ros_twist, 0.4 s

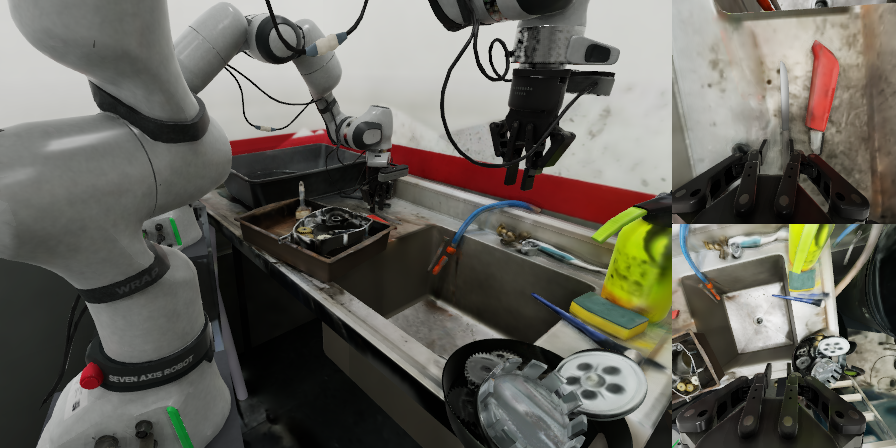R 569 -259 321, 0 0 -100, 9 -100 0, 28. L 667 408 14, 2 1 -100, -97 -25 -2, 38. Camera 65 -701 503, 34 85 -40, 93 -37 0

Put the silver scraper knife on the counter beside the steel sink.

right_twist: {linear: {x: 0.000, y: 0.000, z: 0.000}, angular: {x: 0.00, y: 0.00, z: 0.00}}
right_gripper: {position: 0.028}
left_twist: {linear: {x: -0.007, y: -0.004, z: -0.006}, angular: {x: 0.00, y: 0.00, z: 0.00}}
left_gripper: {position: 0.038}
